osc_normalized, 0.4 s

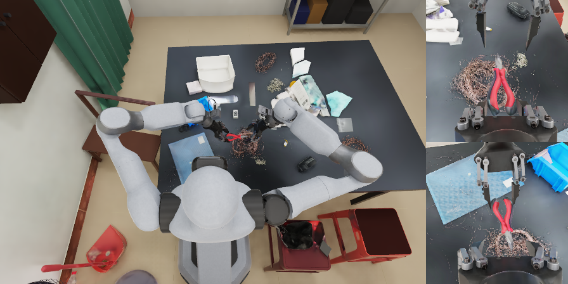R 421 -194 194, 10 44 -89, 98 -19 2, 75. L 436 -101 152, -4 -57 -82, -100 7 0, 51. Camera -142 -8 1231, 46 -1 -89, -4 -100 -1

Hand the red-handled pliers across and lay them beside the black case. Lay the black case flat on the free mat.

[0.047, 0.158, 0.046, -0.035, 0.021, 0.166, -0.66, 0.000, 0.000, 0.000, 0.000, 0.000, 0.000, 0.77]
